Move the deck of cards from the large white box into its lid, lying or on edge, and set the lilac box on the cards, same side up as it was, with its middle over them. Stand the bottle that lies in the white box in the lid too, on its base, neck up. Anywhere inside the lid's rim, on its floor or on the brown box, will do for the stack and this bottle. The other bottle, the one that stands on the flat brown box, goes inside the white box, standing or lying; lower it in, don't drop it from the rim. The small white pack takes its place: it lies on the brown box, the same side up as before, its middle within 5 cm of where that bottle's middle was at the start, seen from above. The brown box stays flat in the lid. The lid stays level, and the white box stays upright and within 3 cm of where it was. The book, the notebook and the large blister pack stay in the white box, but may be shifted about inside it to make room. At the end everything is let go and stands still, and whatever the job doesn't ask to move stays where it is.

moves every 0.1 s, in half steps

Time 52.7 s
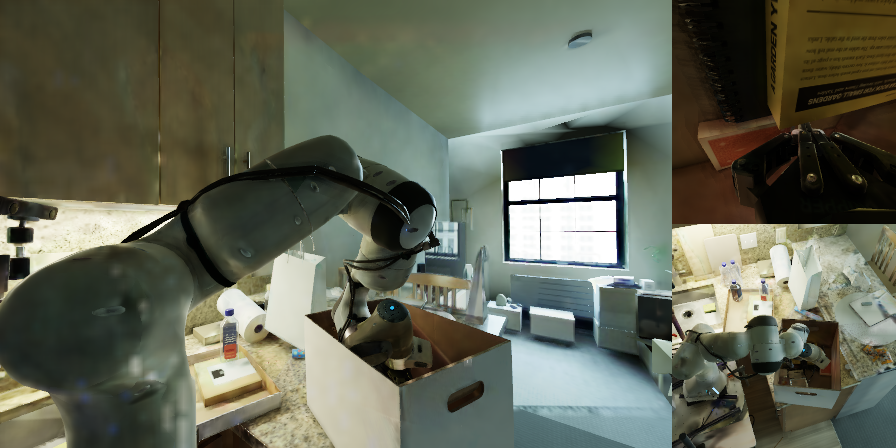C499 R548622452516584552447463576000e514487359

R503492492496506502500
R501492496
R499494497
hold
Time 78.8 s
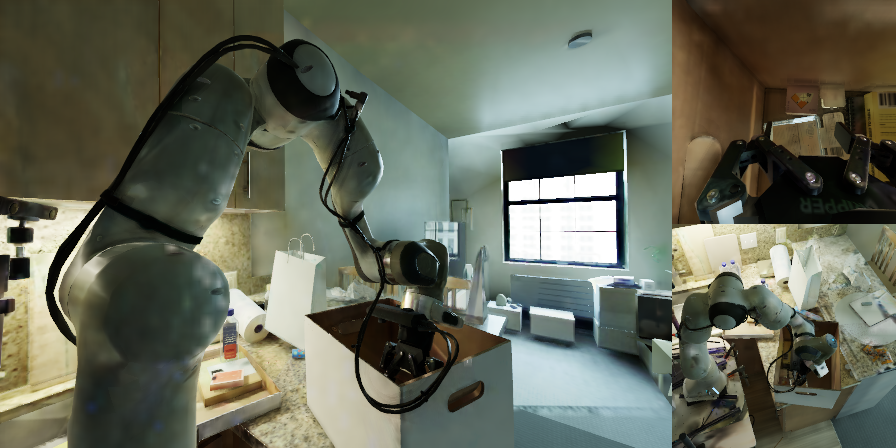C499 R532593385468590469450511586081e479450359

R497588493
R495588497
R499566502
R504546505
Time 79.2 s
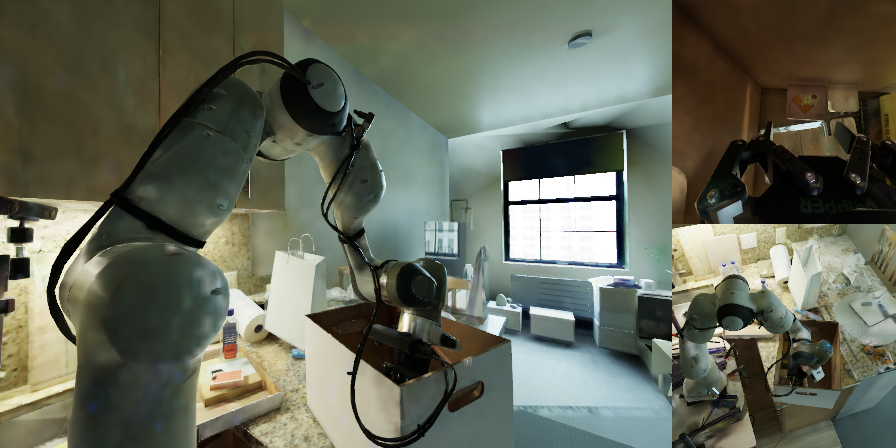C499 R529603383468590469449512585081e482454363

R509526508
R512514511
R514512512
R514512512
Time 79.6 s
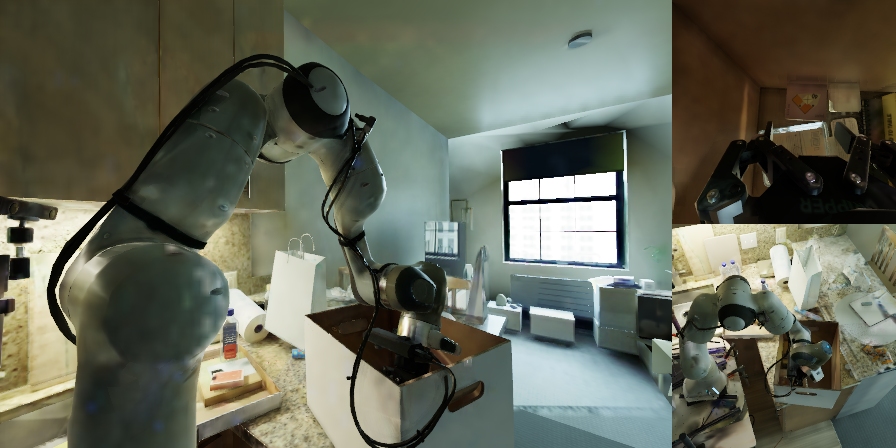C499 R529605383468590470450511586081e483455364

R513510509
R511510505
R508508503
R506508502
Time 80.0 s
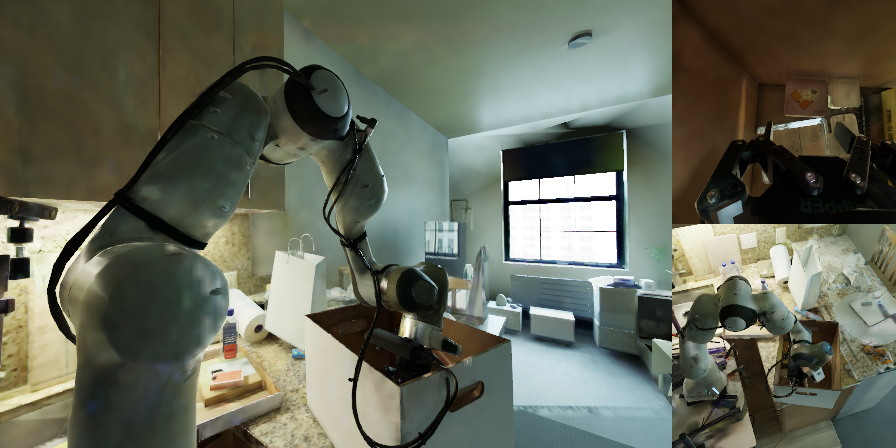C499 R530606384468590471450510586081e483455364

R504504501
hold
hold
R498496499
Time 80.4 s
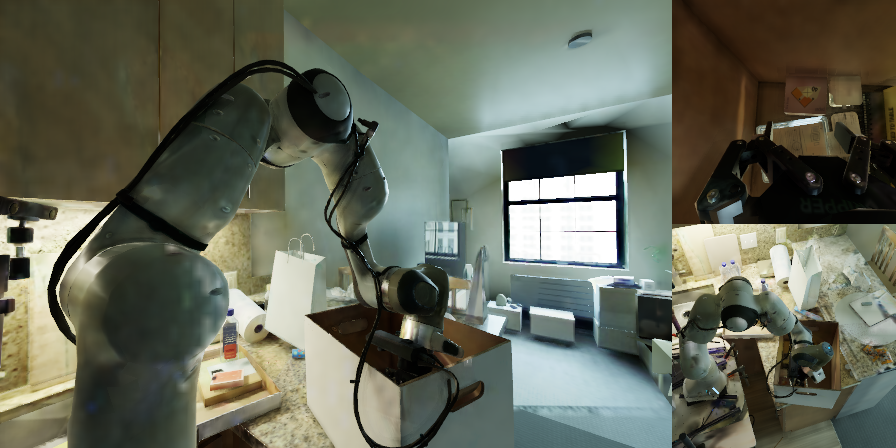C499 R531606384468590471450511586081e484456365

R498496499
R498496499
R498496499
R498496499
R498496499
R496496499
R496496499
R496496499
R496496499
R496496499
R496496499
R493516500
R493538500
R491558499501500503500
R491576499
R496568499
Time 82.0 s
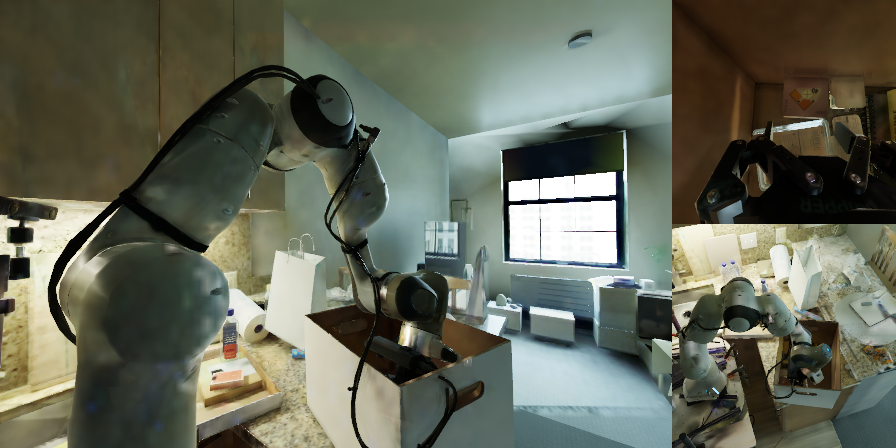C499 R529611384467590471450510586081e485458366

R499552502
R496534499501500498495
R489518498503500499495
R483510496503502499492
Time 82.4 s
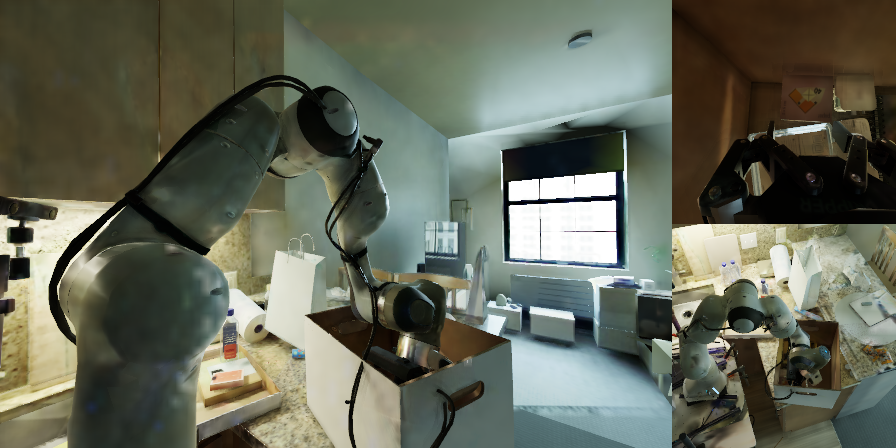C499 R528615383468590470450510586076e486460368

R476504489
R473502486503502499492
R471496485501500498495
R477492491503500499495
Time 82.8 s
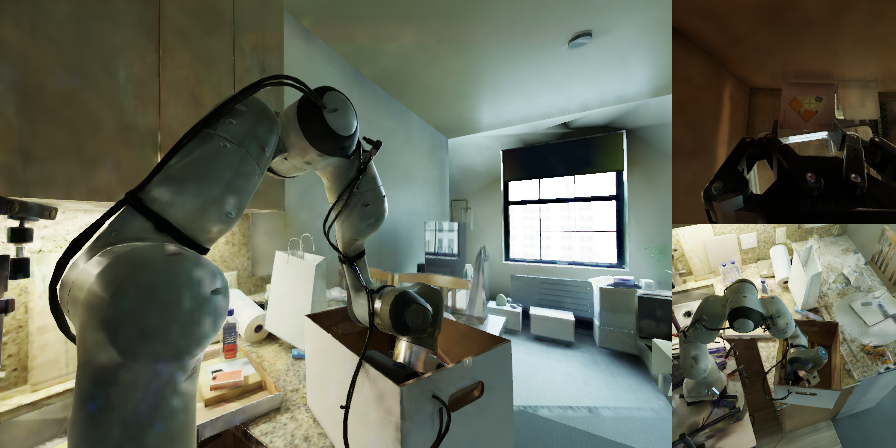C499 R526616382467590470450510586068e486460368

R482490495
R488490496
R491490499
R491492499
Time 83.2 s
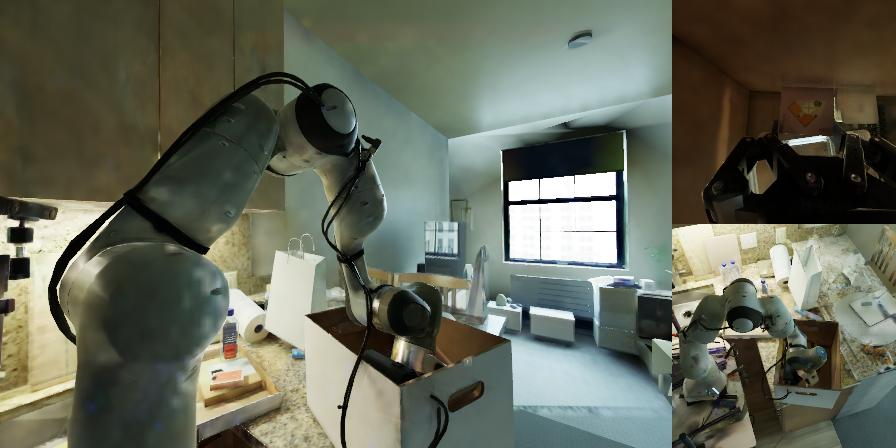C499 R525616381467590470450510586067e486459368

R492494497
R492494497
R494494498
R497496498
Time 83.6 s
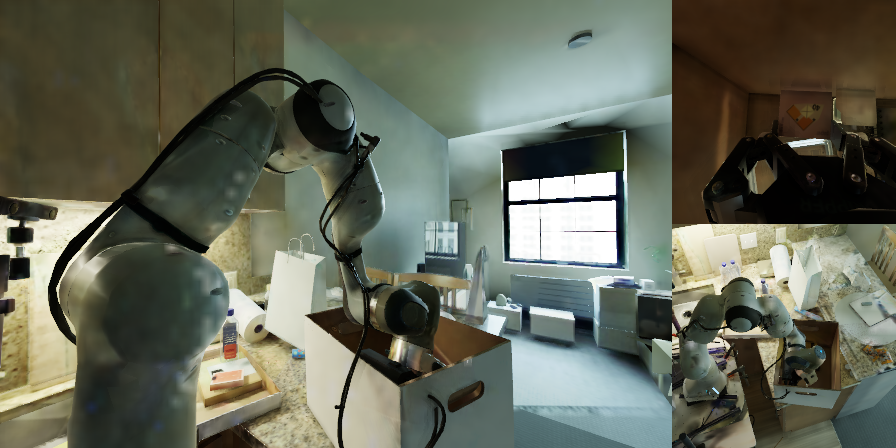C499 R524615381467590471450509586067e485458367

hold
hold
hold
R503502499
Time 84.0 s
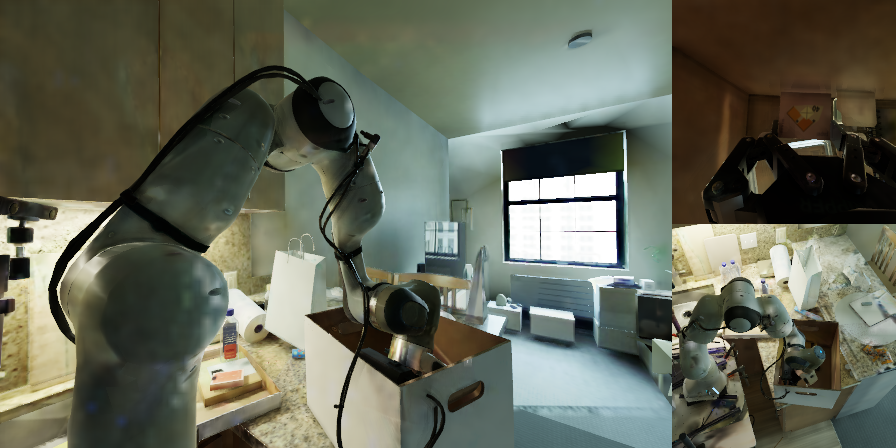C499 R523615381467590472450509586067e485458366

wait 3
R503502499
R503502499
R503502499
R503502499
R503502499
R503502499
R503502499
R503502499
R503502499
R503502499498500499460
R503502499498500499460
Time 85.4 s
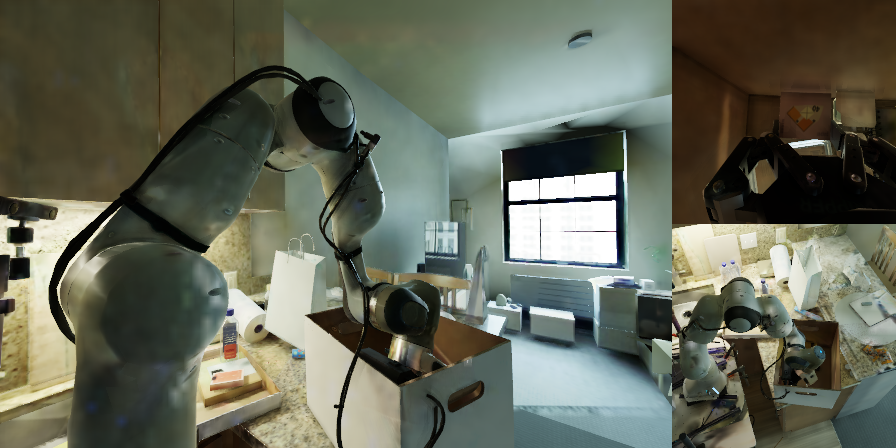C499 R523615381467590472450509586061e485458366

R503502499498500499460
R501504498498500499460
R501504498498500499460
R501502498498502499460
